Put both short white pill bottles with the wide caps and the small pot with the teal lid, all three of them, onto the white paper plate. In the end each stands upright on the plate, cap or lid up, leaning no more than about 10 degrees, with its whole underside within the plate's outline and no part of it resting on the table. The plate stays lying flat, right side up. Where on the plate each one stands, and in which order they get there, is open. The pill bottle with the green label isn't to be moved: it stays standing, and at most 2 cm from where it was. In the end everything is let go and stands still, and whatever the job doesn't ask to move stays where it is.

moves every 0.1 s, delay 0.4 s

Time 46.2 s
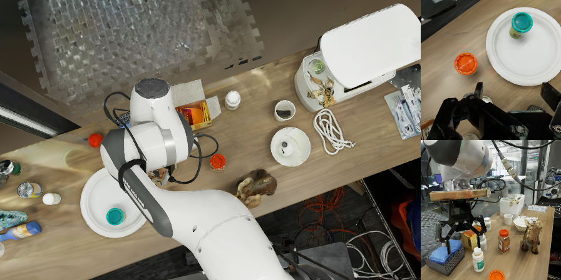C581 R456753268481589458408498538081e525645201

R558492552499521499500
R556496554499521499500
R555501556498521499500
R555506558498520499500
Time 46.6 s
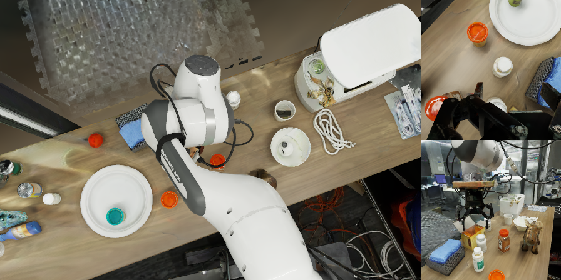C581 R473750282476590464416499554081e531644203

R555510560498520499500
R551516557498519499500
R546521554498518499500
R532524541497514500500
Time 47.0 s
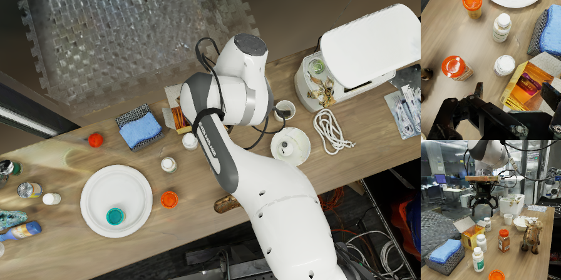C581 R494748300470591473430498571081e537647207

R519525529497510500500
R507517517497506501500
R501509510498504501500
R499502506498503501500
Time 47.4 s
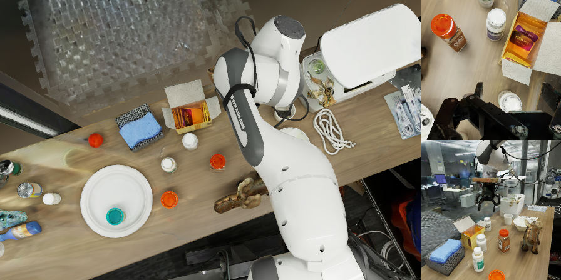C581 R509751314468592479443499582081e541653214

R499498504498502501500
R500498503498502501500
R500499502498502501500
hold
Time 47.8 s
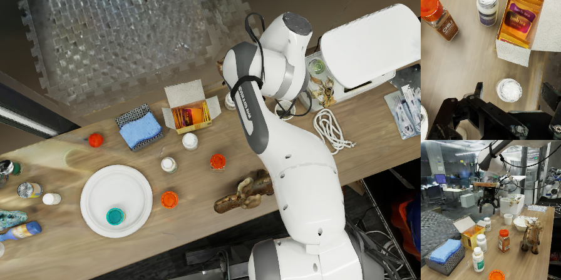C581 R514757320467592480448500585081e542660219

hold
hold
hold
hold
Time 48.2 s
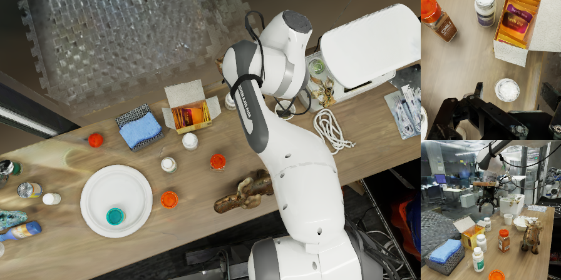C581 R514757321466592480449500586081e542661220

R498499499
R498499499
hold
hold
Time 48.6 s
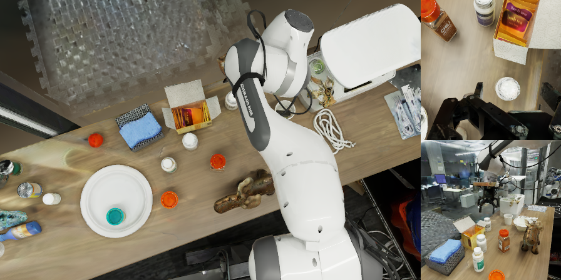C581 R515757322466592479450501586081e543662220

hold
hold
hold
hold
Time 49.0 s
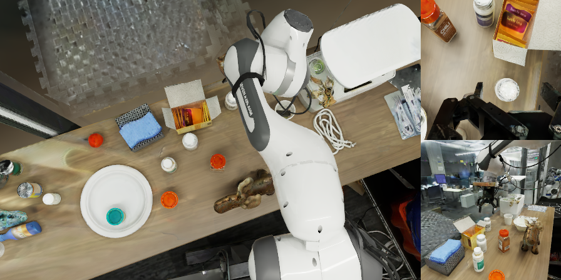C581 R514757322466592479450501586081e543662220

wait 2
R500508500
R501516500
R501530501
R501542503
R501546504
R500546504
R500537504
R500528504
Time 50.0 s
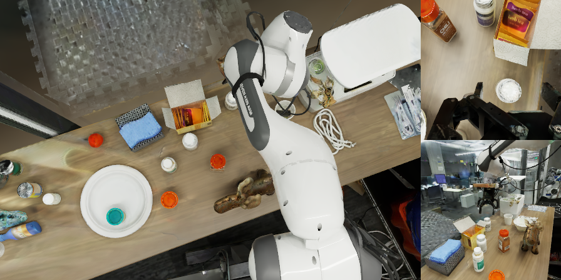C581 R514760321466591478450502587081e543663221

R500519504
R500514504503499501500
R500510504503499501500
R500509504
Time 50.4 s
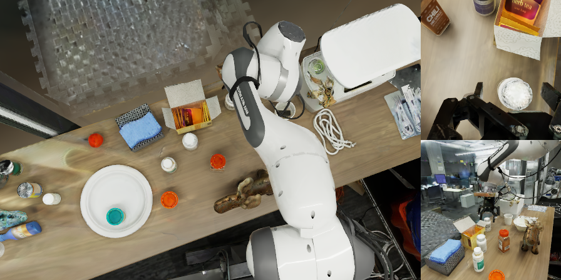C581 R514772321466591478451503587081e542668224

R500508503502499501460
R500507503502498501460
R500507503502498501460
R500506504502498501460
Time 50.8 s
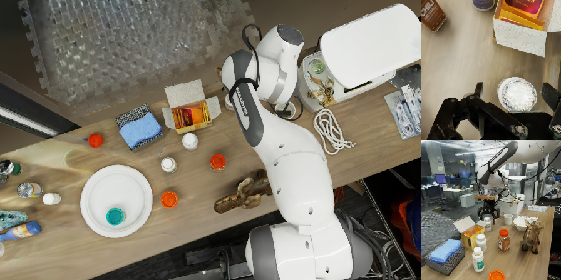C581 R514775321466591478451503587081e542670224

R500505504502499501460
R500505504502499500460
R500504503502499500460
R500504503502499500460
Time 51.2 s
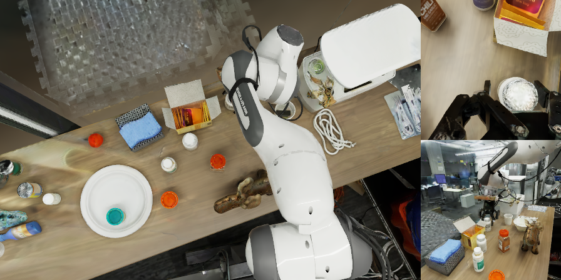C581 R514776321466591478451503587056e542670225

R500496502501500500460
R500487501
R500464501
R500441500
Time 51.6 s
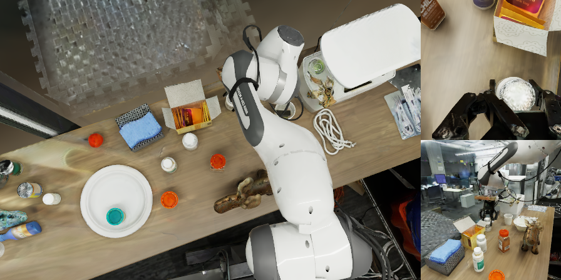C581 R514776322465591479450501586047e542670225

R501417497
R502401493
R497402477497497498490
R493410463497494497490
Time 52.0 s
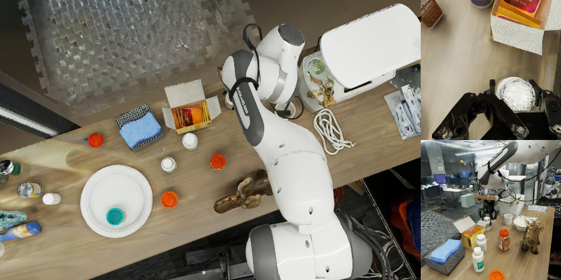C581 R514774323465592480449499586047e543669224

R480433446496489496490
R468452432496486496490
R457473423496483496490
R453485419497480496490
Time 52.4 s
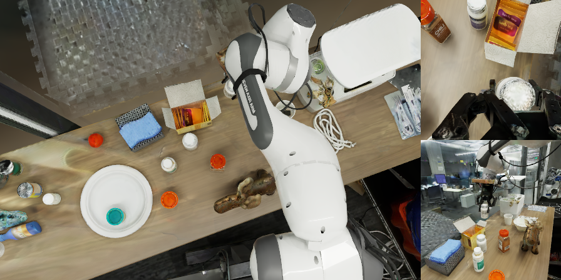C581 R512753325463591482448496586047e543663221

R452495421498479496490
R452500426499480496490
R452506431500480496490
R451509435501480496490
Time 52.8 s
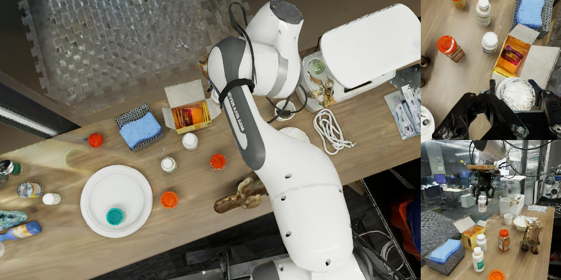C581 R500736311465591476437497577047e541651212

R451512440501480496490
R450514443501480496490
R450516447502480496490
R450517451502480496490
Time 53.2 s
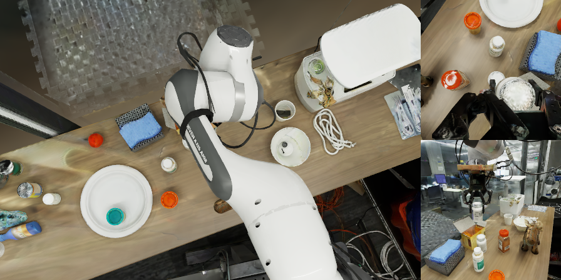C581 R481738293471590468422498563047e535645204

R449520454502480497490
R447524458502480497490
R447527460501481497490
R446529463501481496490
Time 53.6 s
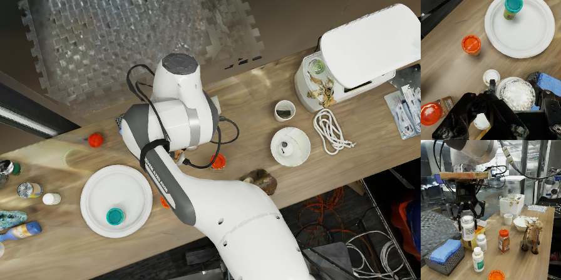C581 R464743279477590464412498548047e530644201

R444530466502481497490
R443531469502480497490
R447532472502482497490
R451532475502483497490
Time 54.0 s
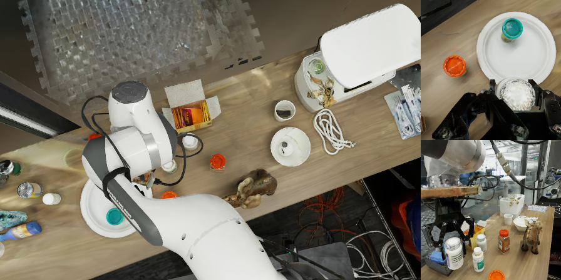C581 R444751263485591460404497528047e521647201

R465527484502487497490
R476522491502490497490
R489512499502494497490
R497503504502496497490
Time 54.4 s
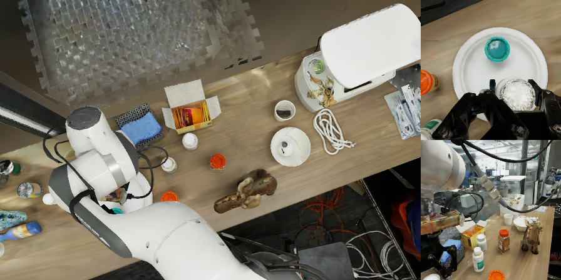C581 R426761251493591459401497510047e512654202

R502497505502498497490
R504494504502498497490
R505494503502498497490
R505495502502498497490
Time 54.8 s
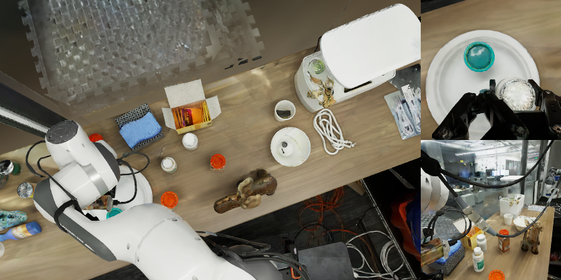C581 R417769246496591458400497502047e505661203

R505495500501498497490
R505496498500499497490
R503496497
R502498498
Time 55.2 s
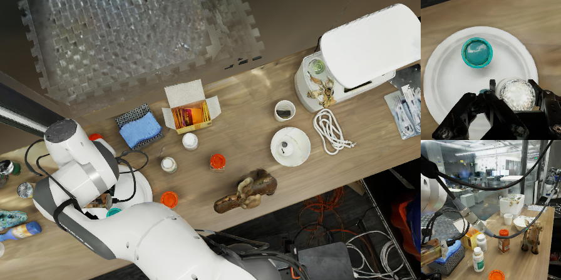C581 R417769248497591459400497501047e505662204

R501499498
hold
hold
hold
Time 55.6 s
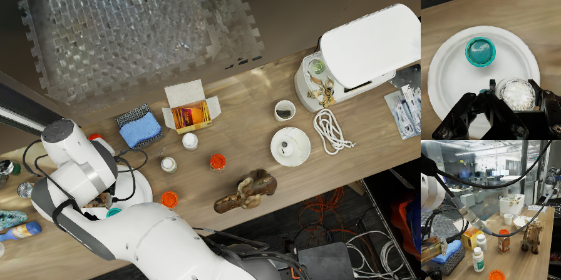C581 R418768248499591460400498499047e505662204

hold
hold
hold
hold
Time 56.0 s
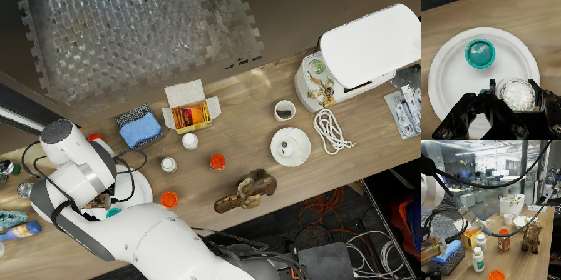C581 R418768247499591460400499500047e504662203

hold
R499504500
R498510501
R497514502
R497518502
R496519502
R495518503
R494515504
R493513505
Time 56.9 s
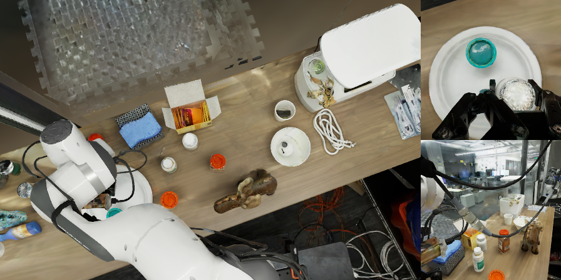C581 R418769247500592460400500500047e504663203

R493511505502500502534
R493509505502500502534
R493509505502500502534
R493509505501500502527
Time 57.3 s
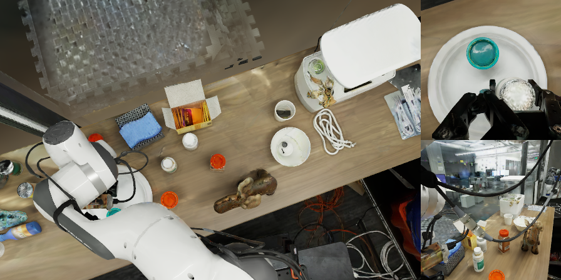C581 R419772247501591459400501500047e504664204

R494499505501500502519
R495490505501500502511
R498468505
R501449505501499501500
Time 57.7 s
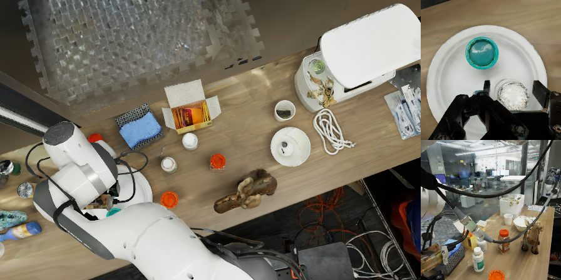C581 R419772247501591459400501500062e503664204

R519441511506494501500
R536441518510490500500
R555454526514485501500
R568468527516482501500
